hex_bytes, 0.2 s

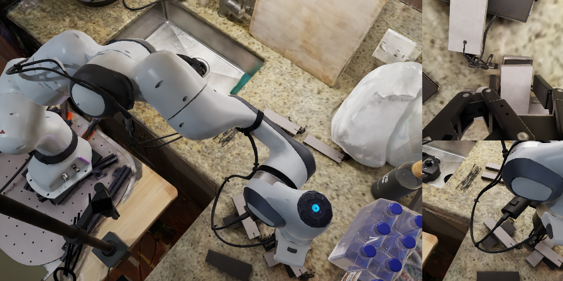R 191 968 132, -1 100 -2, 87 2 49, 44. Camera 1157, 0 91 41, 100 0 0

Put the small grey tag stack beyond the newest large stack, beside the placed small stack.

800800800800800800F4F
